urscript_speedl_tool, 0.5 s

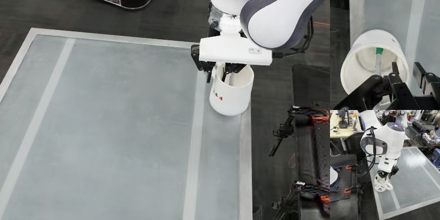R 120 630 569, -4 100 -1, -100 -4 5, 29. Camera 719, 0 80 60, 100 0 0

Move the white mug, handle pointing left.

speedl(in_tool([0.000, 0.000, -0.003, 0.00, 0.00, 0.00]), a=5)
rq_move(255)
